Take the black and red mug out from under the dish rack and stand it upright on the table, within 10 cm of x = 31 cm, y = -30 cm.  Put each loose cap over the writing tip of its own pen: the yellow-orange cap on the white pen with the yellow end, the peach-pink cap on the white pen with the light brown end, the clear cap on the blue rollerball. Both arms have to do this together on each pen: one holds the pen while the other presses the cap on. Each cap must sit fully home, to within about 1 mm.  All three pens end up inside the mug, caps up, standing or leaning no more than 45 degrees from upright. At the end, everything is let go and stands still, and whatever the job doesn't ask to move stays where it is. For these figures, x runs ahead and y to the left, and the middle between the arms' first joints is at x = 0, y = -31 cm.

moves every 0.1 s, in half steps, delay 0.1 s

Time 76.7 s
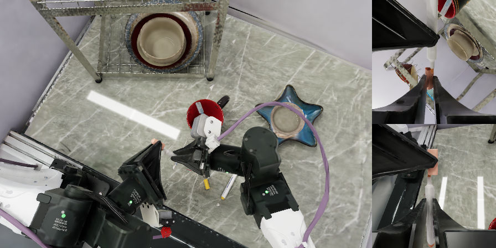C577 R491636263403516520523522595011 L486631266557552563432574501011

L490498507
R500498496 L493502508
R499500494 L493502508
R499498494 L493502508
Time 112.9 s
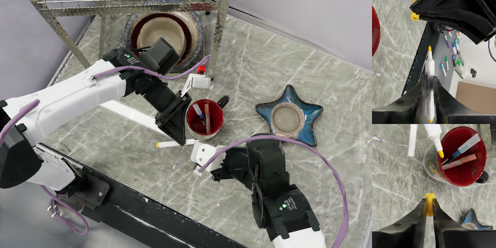C577 R520654269443569546523460589011 L500646272569539440506413451011

R486452507513456496490
R479458503512462497490
R475460503510468497490
R479462503509474500490
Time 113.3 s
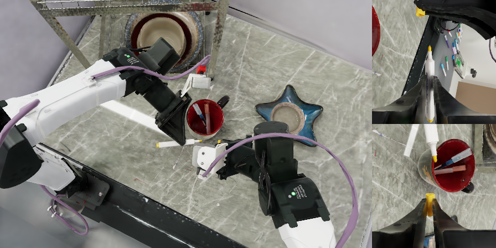C577 R520650271439569539505455589011 L500646272569539440506413451011

R478468500506482504490
R475470499504486505490
R470472499504488505490
R467472501504490505490
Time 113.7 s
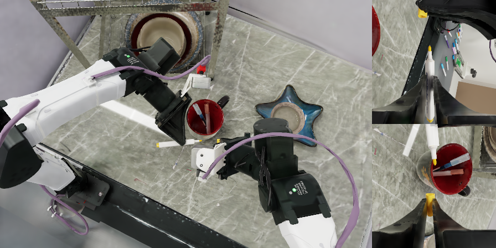C577 R519650271438570536500454589011 L500646272569539440506413451011

R471470501505490506490
R478470504505492506490
R486470507507494505490
R486470507507494505490
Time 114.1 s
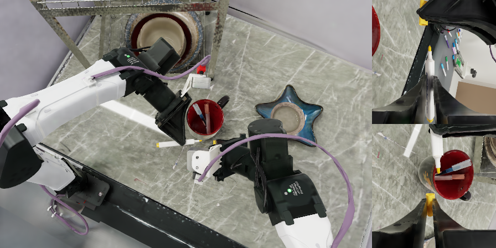C577 R517650271437570535498454589011 L500646272569539440506413451011

R486470507507494505490
R486470507507494505490
R486472507504494505490
R488480503504496505490
R492492497
R496504493
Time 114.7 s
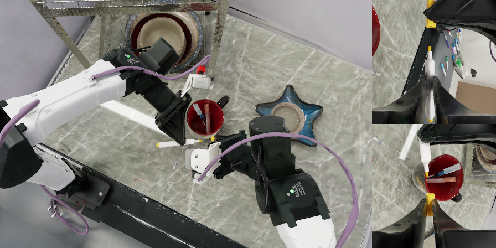C577 R515645272435567536498451587011 L500646272569539440506413451011

R500506496
R500506496
R503506496
R503506496
R503506496
R503506496
R503506496
R503506496
R501506497
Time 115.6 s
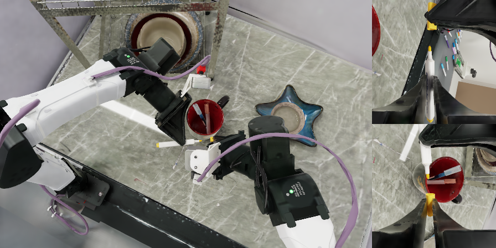C577 R515645272435567536497451587011 L500646272569539440506413451011

R501504497
hold
hold
hold
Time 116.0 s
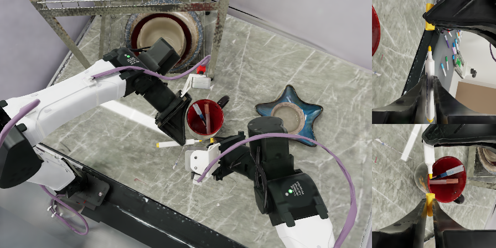C577 R515646272435567535497452588011 L500646272569539440506413451011

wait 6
R497496504
R494496505500498500490
R488496508
R485496510500496500490
R484496512
R486496511500496500490
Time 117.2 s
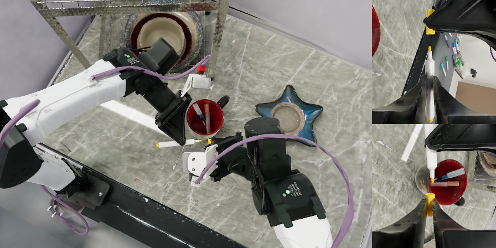C577 R513646271434567534496452588011 L500646272569539440506413451011

R486496513
R489494514
R492492515
R494492516
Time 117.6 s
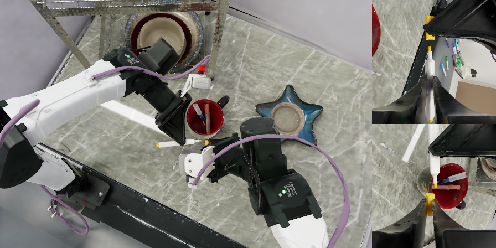C577 R512647270434568532494452588011 L500646272569539440506413451011

R495492518
R495492518
R495492518
R498492514
R500494509
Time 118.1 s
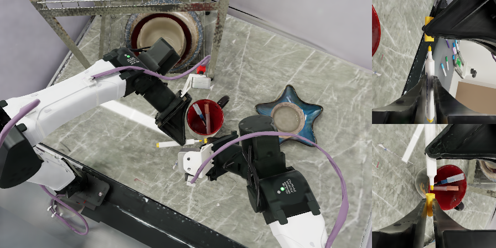C577 R511646272434567532494452588011 L500646272569539440507413451011

R502496504
R501500502
hold
hold
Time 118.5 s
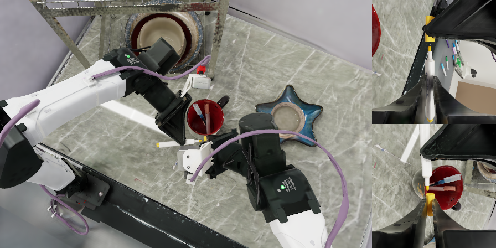C577 R511646272433567533494451587011 L500646272569539440507413451011

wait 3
R499500498499498498490
R498500496
R494500496
R490502494502496499490
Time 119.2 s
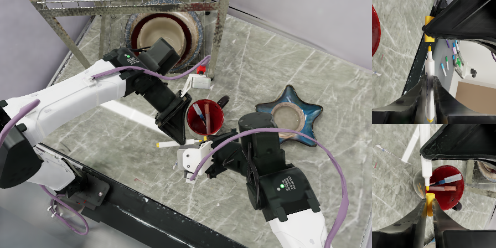C577 R511646272434567532494452588011 L500646272569539440507413451011

R488502493502494499490
R487502491
R488502493502494499490
R486502494502494499490
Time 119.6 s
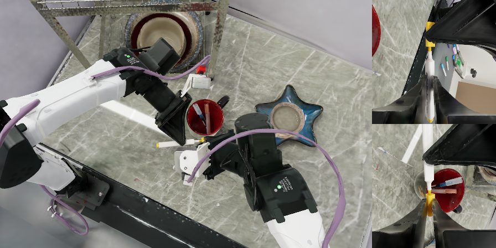C577 R509646272433567531493452588011 L500646272569539440507413451011

R485502496
R481502498500494500490
R477500498501492502490 L502498499
R473498495500492504490 L503498501
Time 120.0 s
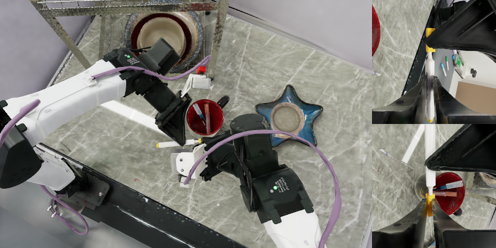C577 R507646271433568530491452587011 L500646272569539440507413451011

R479498493500492504490 L503496501
R479496493500492504490 L503496501501500497490
R473494491499490507490 L504496503
R470494488500490509490 L505494502
R467492487498488510490 L505494502500500496490
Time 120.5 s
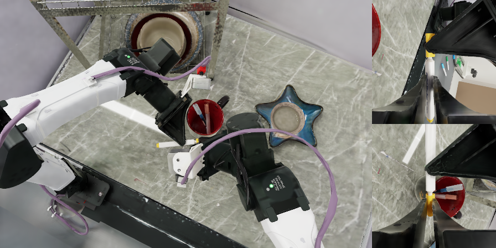C577 R506646271433568529490453587011 L500647272569540440507413451011

R463492484499488512490 L505494502
R466492485499488512490 L505494502
R466492485501488511490 L506494504
R466492485501488511490 L506492504502502495490
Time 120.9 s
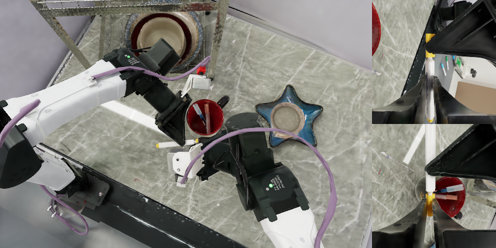C577 R506646271433568529490453588011 L500647272569540440507413451011

R466492485501488511490 L506494504502502495490
R466492485501488511490 L506494504502502495490
R466492485501488511490 L506492504
R469492486500488509490 L506494504
R471492487500488509490 L507494505502500495490
R480494490500490509490 L507494505504500494490
R480494492500490509490 L507494505504500494490
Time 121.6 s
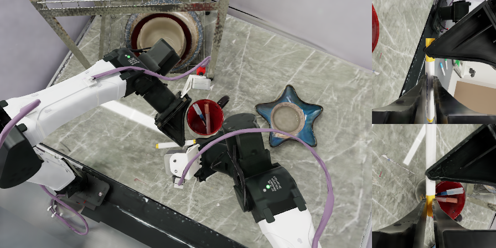C577 R504646271432568528489453588011 L500646272569540439508413452011

R482494491500490509490 L507494505504500494490
R482494491499490507490 L507494505504500494490
R482494491499492507490 L507496505504500494490
R482494491499492507490 L507496505504500494490
R482494491499492507490 L507494505504500494490
R482494491499492507490 L507494505504500494490
R482494491499492507490 L507494505504500494490
R482494491499492507490 L507496505504500494490
R482494491499492507490 L507496505504500494490
R486496494501494506490 L504496505503500496490
R491496495500496504490 L504496503
R494498496499498503490 L501498502501500497535
R497500499 L500498500500500500535
L499496503500500500530
R529508513501510493490 L491496495495500504500
R527508514501510493490 L474486510495500504500
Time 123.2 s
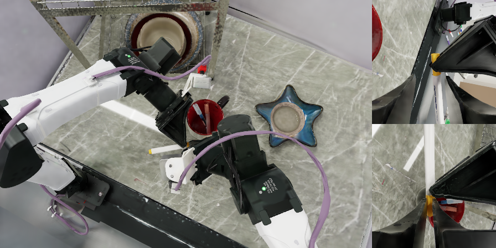C577 R500645269428565524487453587011 L501647273570540440506414450044

R527510514501510493490 L456476524495500504500
R531512514499510489490 L432466520495498504500
R537516513499512485490 L408466507495496504500
R550524516502518477490 L394476461493498508500
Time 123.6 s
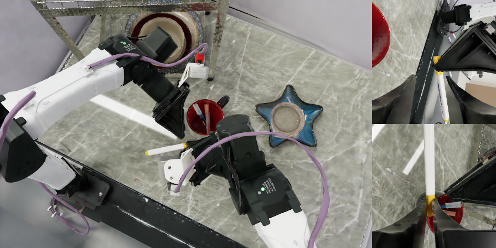C577 R498644268425563523486452586011 L499643279571539442502416446045

R555528517504518471490 L394474425496500506500
R560530518504520467490 L400472404498500505500
R565532519507520463490 L404478400499498503500
R570532519507522459490 L411492403499496503500
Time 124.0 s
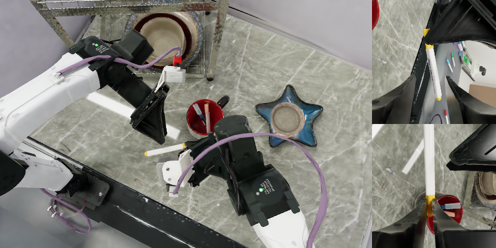C577 R498644268426564523484451586011 L487639273573540444500419442045

R570530521508522456490 L411508405496496506500
R570528519508522461490 L432510429495496507500
R569522522511520459490 L437514431494496505500
R570518526512520456490 L435522427494496505500
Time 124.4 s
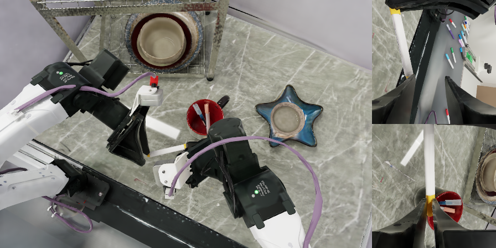C577 R499646268431568525481450584011 L478638262575540447497422438045

R569516527515520453490 L426532412494496505500
R569512527513520458490 L440522427493496504500
R569502536517520454490 L443524428494498501500
R573494544522522449490 L445532424490498503500
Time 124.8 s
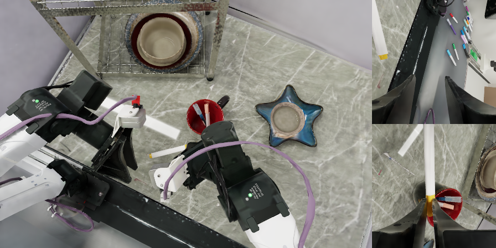C577 R500647268438573527475449582011 L471639252577539449493426433045

R569490546526520447490 L443542421488498503500
R576484556529524441490 L443540421489500501500
R587478564530528434490 L449540427488500499500
R598466577530532430490 L458540441486502503500
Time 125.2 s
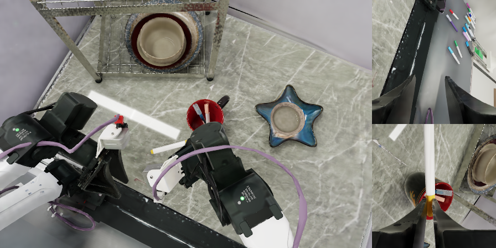C577 R500645271447578534468444577011 L464643244579536451488430430045

R608458579530536425490 L465538450487502504500
R618460574526534421490 L476526465487502506500
R623462565522532418490 L480520472487502506500
R627466554516526414490 L486512480489504505500
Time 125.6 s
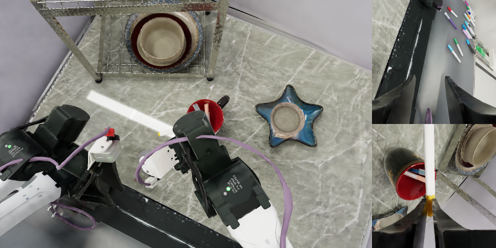C577 R503640280467582547460443572011 L462645239580533451484432429045

R627468545513522413490 L489508483487504504500
R615474531510520429490 L489510483487504506500
R613476522509518431490 L491504487485502505500
R610476520509518436490 L493498486486502503500
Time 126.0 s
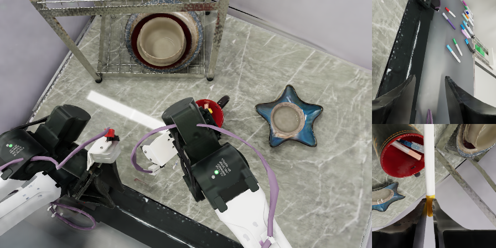C577 R509638286487585551448451570011 L462644239580531449482432429045

R605472524510518437490 L494496487485502501500
R597478521509518445490 L494496487486502503500
R590486516509518451490 L492498488487500504500
R586490512508518458490 L492500488487500506500
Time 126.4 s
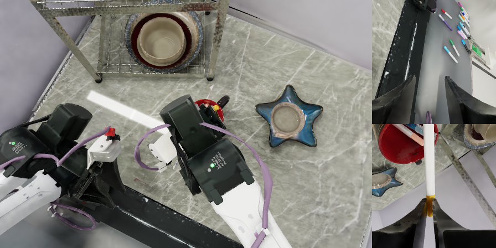C577 R513638288499586552441458569011 L463643239580528447479431431045

R581496511509518460490 L490502489487500506500
R579500511507518463490 L490504489487500506500
R576504510507518465490 L489504487488498508500
R573498509507518468490 L487506486488498508500
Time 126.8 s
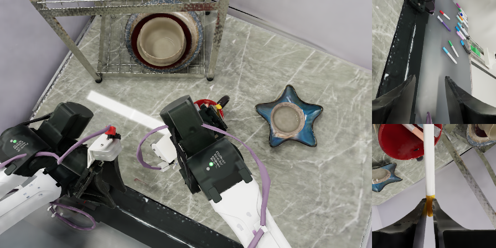C577 R514638288503585552439460569011 L463642239580527446477431431045

R573496509507520468490 L487506486488498508500
R573492509507520470490 L487506486487498509500
R573490509507520470490 L489508487488498508500
R572492507507518470490 L491508491492500506500
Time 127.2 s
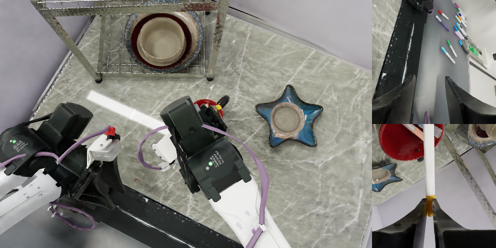C577 R515639288503585552439460569011 L463642239580526446478429433045

R572492507507518470490 L495508494494500505500
R568492507507518470490 L496508495495500504500
R559486507507516474490 L497506499
R553484508507514479490 L500506500
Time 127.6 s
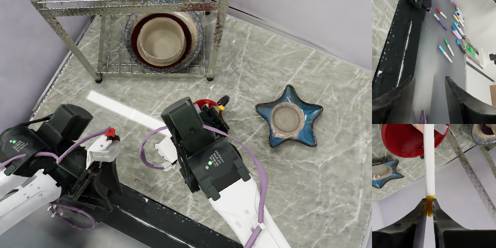C577 R517640289508585553439463570011 L462642238579527445479427435045

R542488504505512482490 L500504500
R530490501504508485490
R517492498504506489490
R509494500501502493490
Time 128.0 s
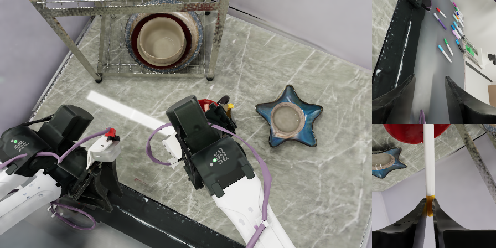C577 R522639289516583554440465572011 L461643237579527445480426435045

hold
hold
R495500503
R495498503
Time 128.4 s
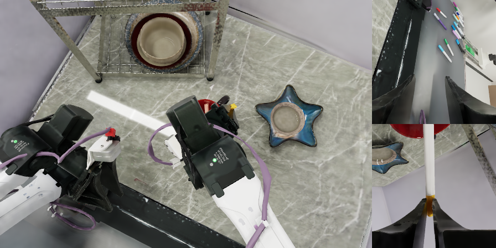C577 R524638289519582554439467572011 L461643237579527445480427435045

R495498503
R495496503
R495494503
R495494503
R495494503
R496494502
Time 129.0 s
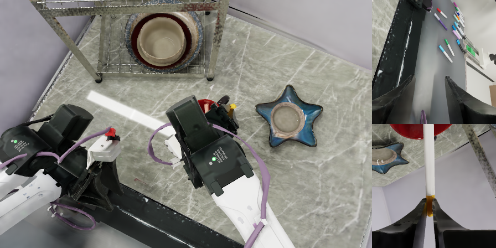C577 R524639289520582553439468572011 L462643238579527445480427435045

R496496502
hold
hold
hold
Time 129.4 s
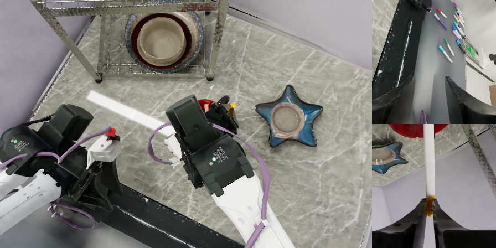C577 R524638289519582554439467572011 L462643238579527445480427435045

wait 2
R497508499
R495516498498500501490
R493534499493500499490
R490552498488500497490
R487572502482500495490
R483584502479500494490
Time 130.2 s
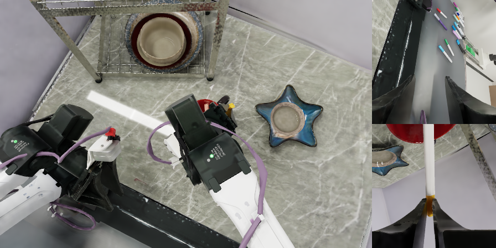C577 R523641290520584551439469573011 L462643238579527445480427435045

R480588501477500494490
R479586499477500494490
R478582500479502494490
R478578500479502494490
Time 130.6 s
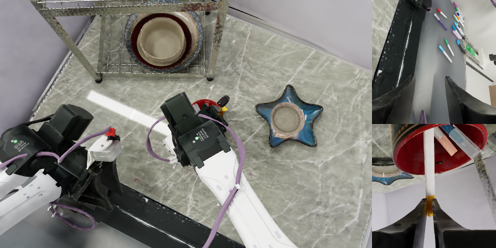C577 R521655291523588541437481575011 L462643238579527445480427435045

R481566498482504495490
R483556497485502496490
R489534492490504498490
R494516487493502499490
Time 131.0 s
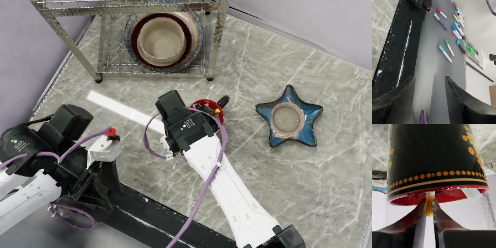C577 R518666293526591533437490577011 L462643238579527445480427435045

R495504489496502500515
R497500488497502499515
R497498488497502499513
R498500487
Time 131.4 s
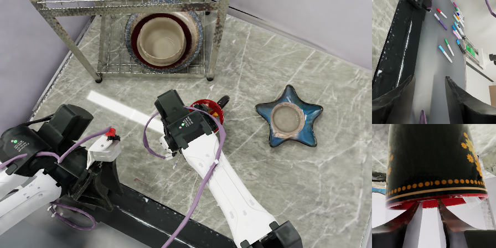C577 R518667293526591532437491577024 L462643238579527445480427435045

R497478488
R496456493500502500500
R494426492
R493412486502502499500
